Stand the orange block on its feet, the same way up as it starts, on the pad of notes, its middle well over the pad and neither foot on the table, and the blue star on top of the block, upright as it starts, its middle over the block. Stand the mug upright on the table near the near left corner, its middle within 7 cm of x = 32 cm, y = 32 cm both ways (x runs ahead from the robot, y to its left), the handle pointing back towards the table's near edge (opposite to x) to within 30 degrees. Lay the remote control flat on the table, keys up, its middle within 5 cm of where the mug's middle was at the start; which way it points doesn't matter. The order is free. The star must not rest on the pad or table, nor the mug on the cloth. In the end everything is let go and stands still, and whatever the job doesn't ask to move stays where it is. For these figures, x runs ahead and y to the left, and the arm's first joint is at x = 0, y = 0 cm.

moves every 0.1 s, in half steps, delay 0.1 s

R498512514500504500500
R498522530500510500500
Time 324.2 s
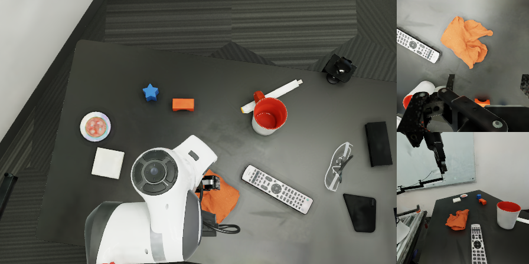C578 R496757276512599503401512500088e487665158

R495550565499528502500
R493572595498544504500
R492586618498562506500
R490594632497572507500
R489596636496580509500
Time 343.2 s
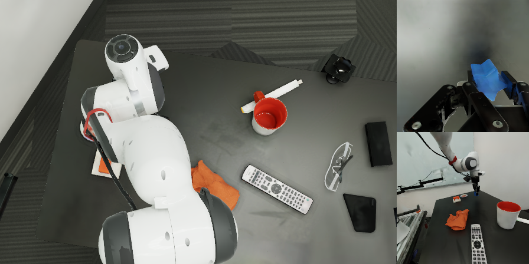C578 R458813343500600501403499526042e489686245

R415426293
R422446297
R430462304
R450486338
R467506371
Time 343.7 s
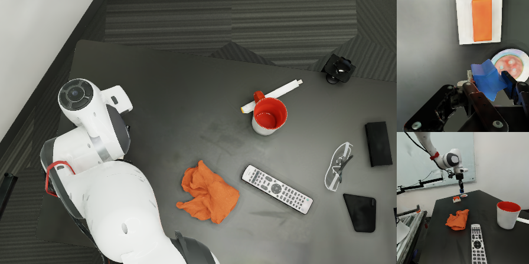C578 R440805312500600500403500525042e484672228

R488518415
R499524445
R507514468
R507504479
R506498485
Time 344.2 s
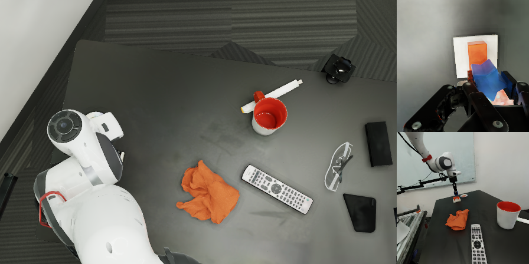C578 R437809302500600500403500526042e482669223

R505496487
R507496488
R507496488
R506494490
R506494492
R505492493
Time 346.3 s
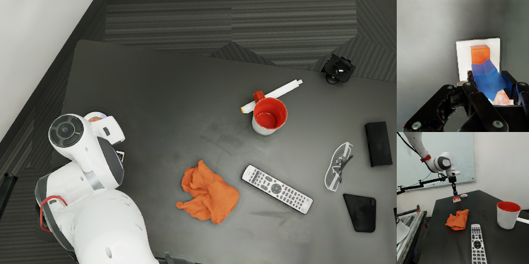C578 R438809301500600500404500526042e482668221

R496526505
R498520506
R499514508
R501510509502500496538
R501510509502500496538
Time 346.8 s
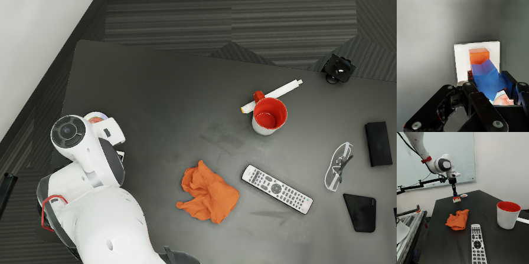C578 R437812300499600499404499526042e482669223

R501508509501500498538
R499508508501500498531
R498504506500500500522
R498502504500500500513
R497500501500500500505
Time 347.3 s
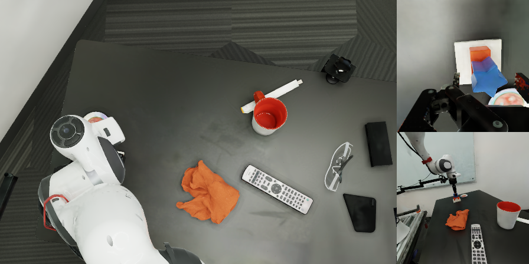C578 R437813301500600500404500526080e482670224

hold
hold
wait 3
R506480492
R509460484
R525414487500504500500
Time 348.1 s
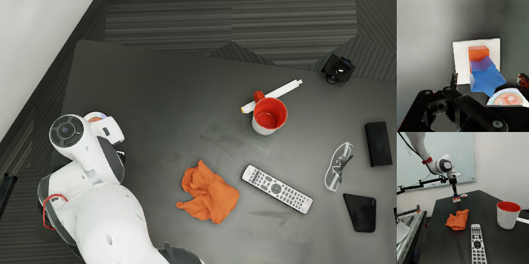C578 R437812302500600500404500526080e482669222

R542372487500510500500
R591368495500520500500
R631378503500530500500
R663416503500542500500
R679452503499548502500
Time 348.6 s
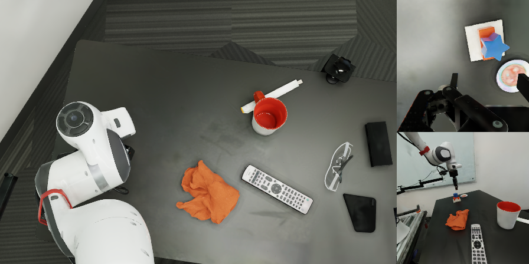C578 R452792306500600503409499542080e485664211

R676478499498554504500
R669492501498558504500
R660496501500564504500
R652494505500566504500
R650494508502568505469
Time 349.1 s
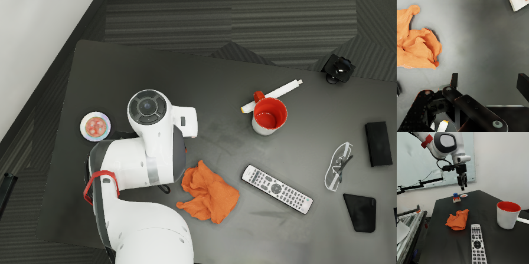C578 R487790310501600503432498573080e491662207

R649492512504568506469
R650492519504568506472
R652494526504566506481
R654500531503564508491
R657506535501562507500
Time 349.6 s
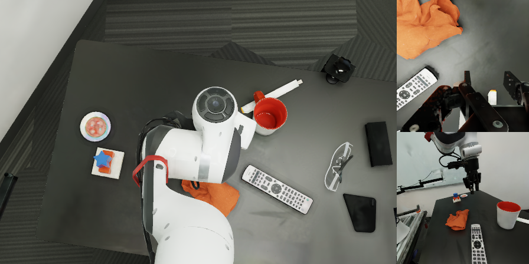C578 R518788313502600506470495595050e496663209

R654514536501556507500
R650520536501550507500
R621528533500538506500
R594532528500528506500
R555536523500518506500
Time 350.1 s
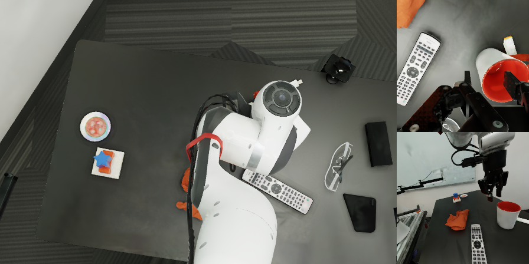C578 R547790317503600507499493600050e504667216

R529536519500512506500
R509526515500508506500
R502514512502504505500
R498506510
R497502507
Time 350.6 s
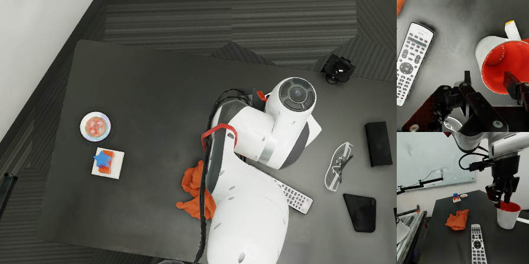C578 R551795319502600506504494600050e507669221

R496500505
R496502505
R497502503
hold
hold
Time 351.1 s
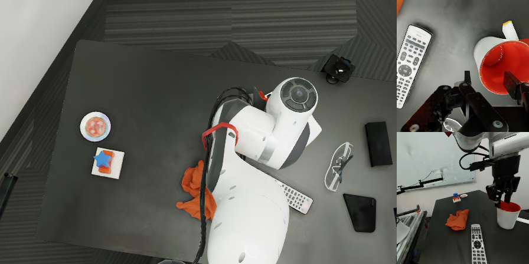C578 R550795319501600507506493600050e507669221

hold
hold
hold
hold
R500518500
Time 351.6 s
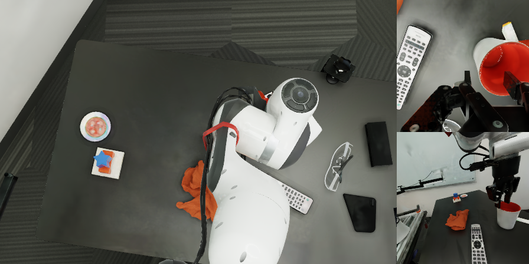C578 R550795320500600507505493600050e507670222

R501532498
R501542498
R500542496
R500536496
R498528495
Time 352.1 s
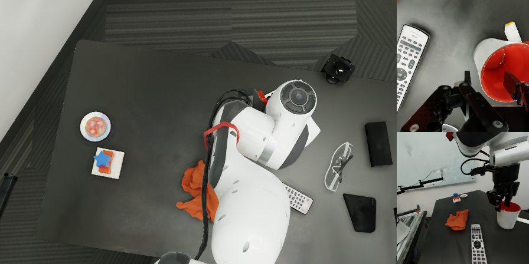C578 R551801320500600507504493600050e508672225

R498522495
R498520495
R498518495
R498516495
R497512492
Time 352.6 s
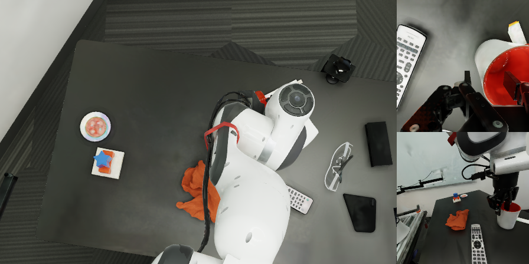C578 R551805320500600507504493600050e509673227

R497506492
R497504492500500500460
R497502492500500500460
R497502492500500500460
R497502492500500500462
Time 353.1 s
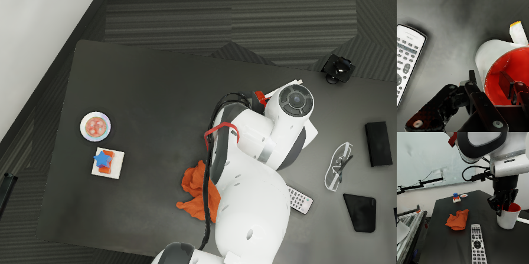C578 R551806320500600507504493600028e510673227

R496502494500500500471
R496500494500500500481
R498500495500500500490
R499500493498500499491
R499500493498500499491
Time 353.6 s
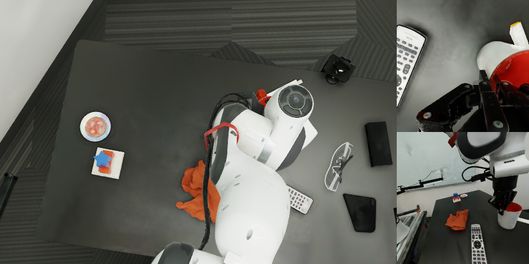C578 R551806320500600507504493600009e509673227

R499500493498500499491
R499500493
R499500493
R499500493
R499500493
R499500493
R500500496
R500500496
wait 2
R503480493
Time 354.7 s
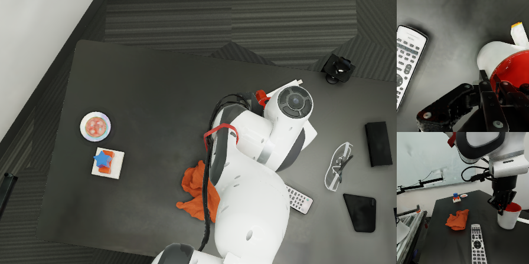C578 R550806320500600507504493600009e509673227

R505462489
R491418485500494500491
R478376491502488501491
R438362492504470500491
R405364489507454499491
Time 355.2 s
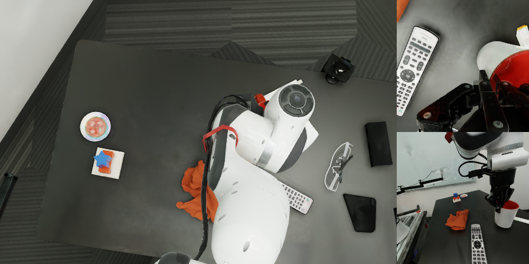C578 R548798316499600503499497600009e506670221

R378392480507440499491
R368420473507434499491
R372444469507430499491
R380458470506428500491
R389464471508426501491
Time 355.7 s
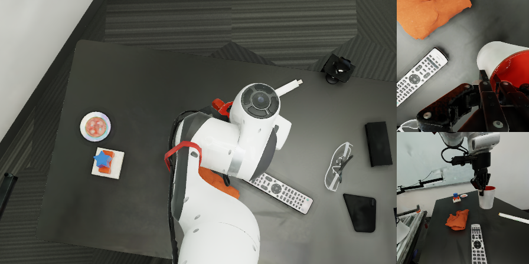C578 R524787309498600502459497591008e498663208

R393464477508426501491
R393462481509424504491
R392462483509424504491
R393462486509424504491
R393462486509424504491
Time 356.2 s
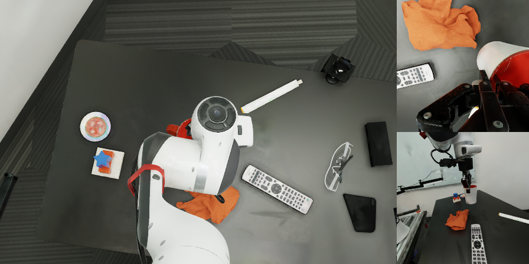C578 R504787302496600500421497561008e492661199

R393460486508424506491
R393460486508424506491
R392460488508424506491
R392462488508424506491
R392462490508424506491
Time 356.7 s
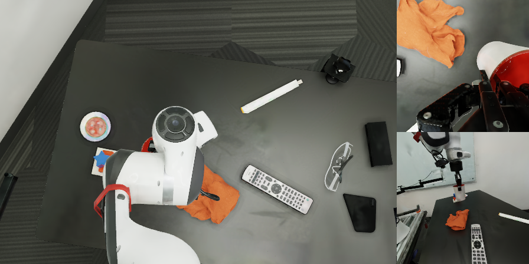C578 R484786295496600498401496517008e489660193

R390462489508424508491
R388462488508424508491
R385462489506424507491
R382464488506424507491
R377464488506424507491
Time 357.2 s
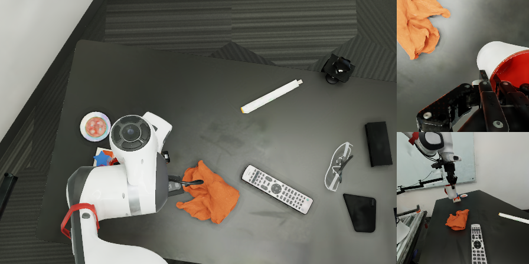C578 R465785288496600495405495468008e487660190

R372468486506426507491
R367470486505428509491
R361482485505430509491
R354492487505432509491
R364524493502438510491
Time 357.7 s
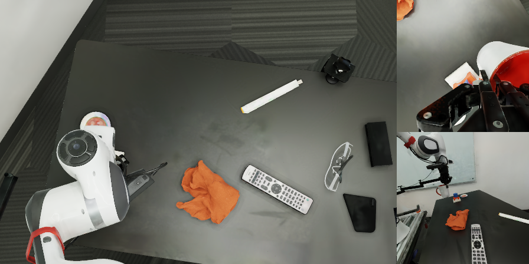C578 R444786280499600493430495429008e485660190

R373552503502442510491
R407568520504460510491
R437572532502478510491
R460556540505490509491
R470540542505494509491
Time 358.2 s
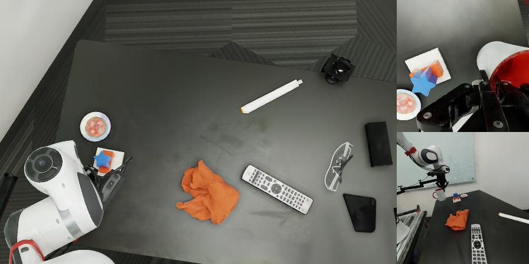C578 R431799275500600491448492415008e481661199

R472514540506496507491
R475494539508496508491
R476482542508498508491
R476478542508498508491
R476478542508498508491
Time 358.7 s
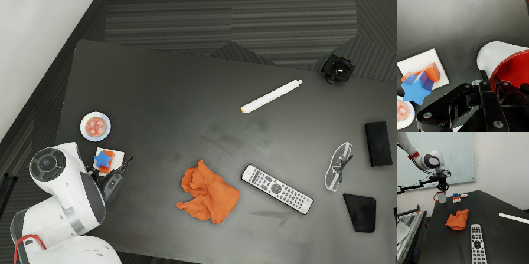C578 R431804275500600491449492414008e480663204

R477478540508498508491
R479480535506498507491
R484488522
R490496509
R494502500
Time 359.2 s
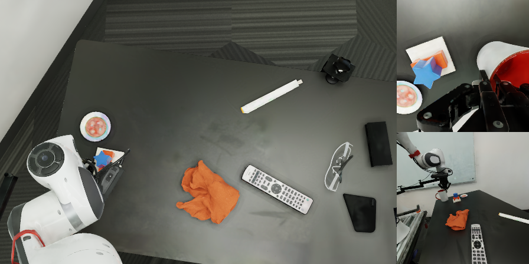C578 R428800281497600495451494413008e480663204

R495504496
R495504496
R497502497
hold
hold
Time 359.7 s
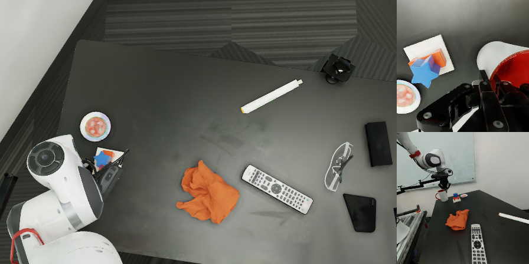C578 R428801280496600494451493413008e480663205

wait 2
R500508500
R500514500
R500520500
R503524499
R503526499
R503526499
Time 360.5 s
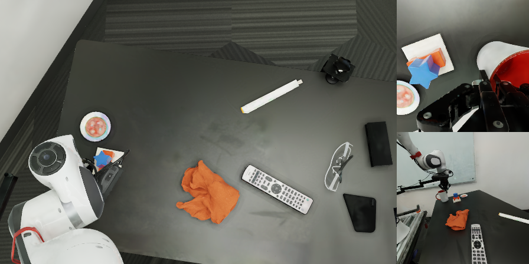C578 R427804280495600494450492414008e479663207

R504520500
R504514500
R506508500
R506506500502500496538
R506504500502500496538
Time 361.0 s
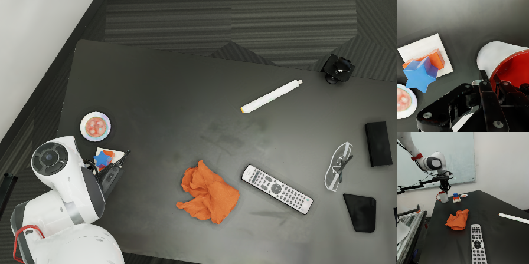C578 R427806280495600493450491414009e479664209

R506504500502500496537
R508506497502500496528
R508506497502502496519
R506506496501502498510
R506506496
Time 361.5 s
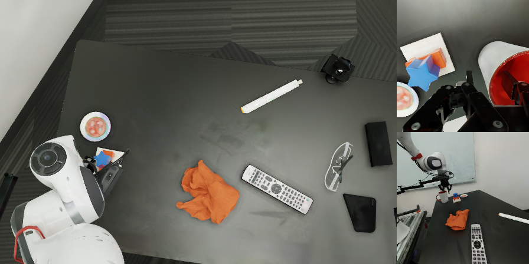C578 R427806281496600494451493413046e479664209

R504506495
R503504497
hold
hold
hold
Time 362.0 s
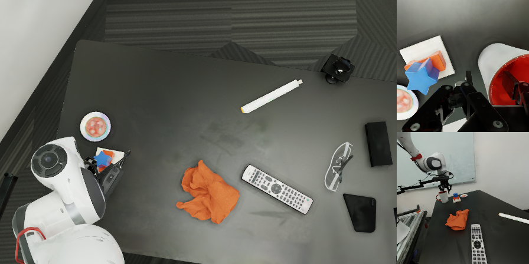C578 R428807280496600494450493414046e479664207

hold
R505480493
R508460486
R542424487
R577392487
R628402488
R665424489500498500500
R686462484
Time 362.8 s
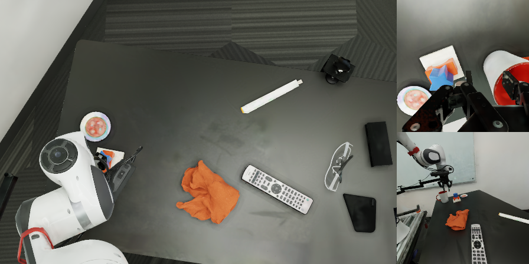C578 R442794282498600496449495414046e483661197

R690492480500498500500
R689510479
R685516482502494501500
R685518488504494500500
R683518492504494500500
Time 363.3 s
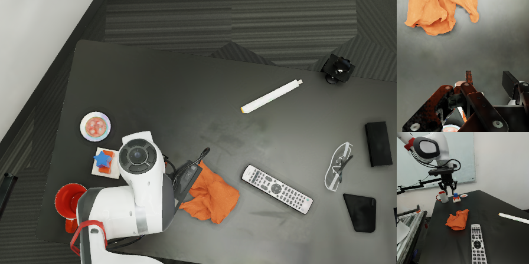C578 R480796281498600496448495415046e489660189

R682518495504494500540
R681518497504494500540
R681522502504494500539
R683526503503494499530
R683532507503494499521
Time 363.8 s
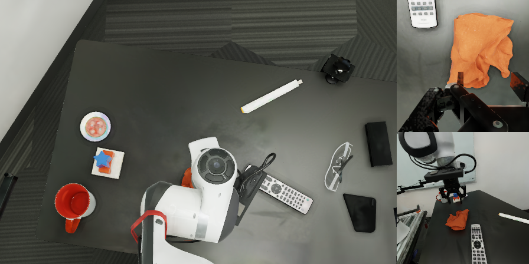C578 R516799279499600499448499415075e495660191

R687536513501494498513
R682546515500494500500
R677556517498494499500
R639566519
R606572520
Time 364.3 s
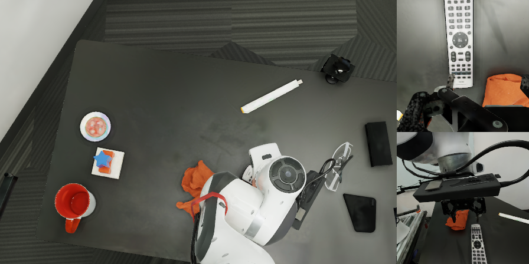C578 R549806278501600501448501415088e502662203

R562566522
R535556521
R516536520
R508518516
R504506517
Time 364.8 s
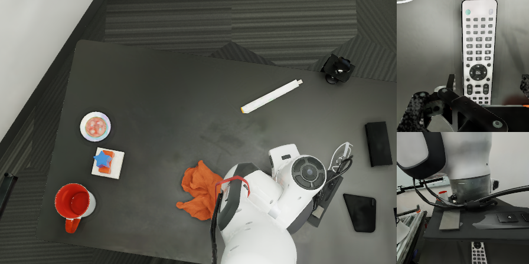C578 R557816278501600499448499414088e507666214

R502500516
R500500515
R499500513
R500502511
R502502505
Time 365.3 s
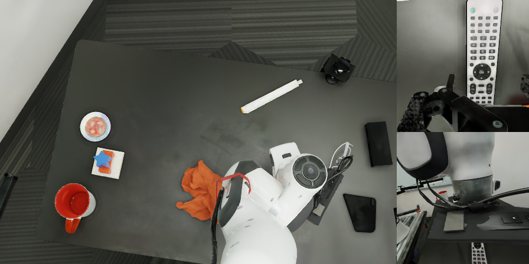C578 R557815280500600500449500414088e507667216

hold
hold
hold
hold
R496498498
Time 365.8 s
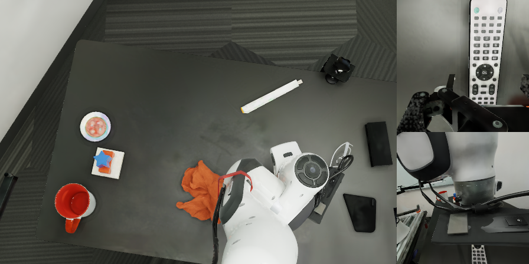C578 R558816281500600500450500413088e508668217

R496498498
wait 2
R498516499
R500530500
R500540500
R504544502
R508542506
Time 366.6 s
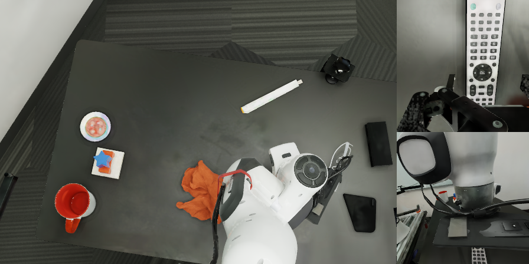C578 R556819280498600499449498414088e508669219

R510536506
R510530506
R510526506
R508524506
R508522506
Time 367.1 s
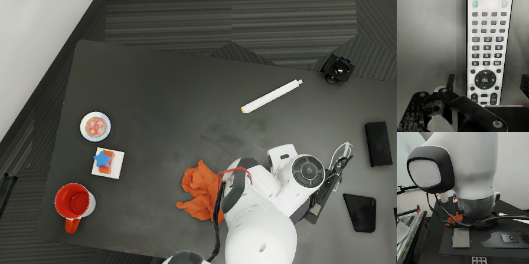C578 R557825280498600498449498414088e510671223

R508516506
R508510506
R508508506504500495460
R508506506504500495460
R506506502503500497460
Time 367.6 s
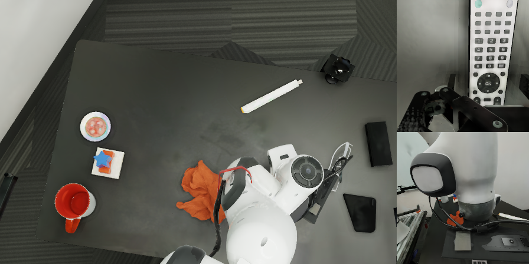C578 R557826281499600499449499414076e511672224

R503506499501500498460
R501504498500500500460
R499500497500500500460
R499500497500500500460
R499500497500500500460
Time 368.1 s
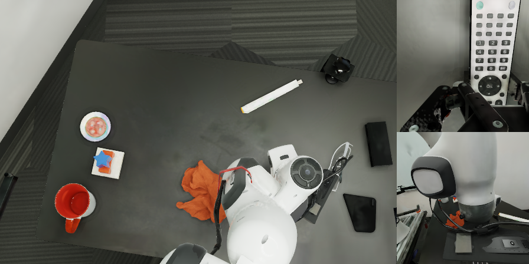C578 R558827281500600500449500414051e511672225

R498484499500498500460
R499468502
R494434530500492500490
R490402556500484500490
R480400600500474500490
R472410629499468502490
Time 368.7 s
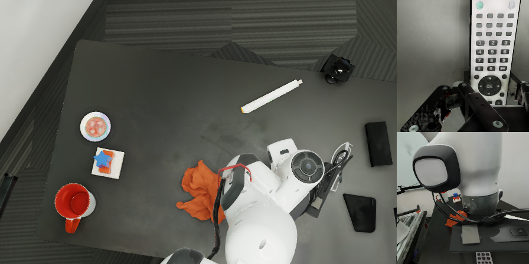C578 R557819288500600501456501410051e510672224

R469442647497462501490
R470474654496458500490
R480508648492462499490
R487536640492466499490
R497554607490474498490
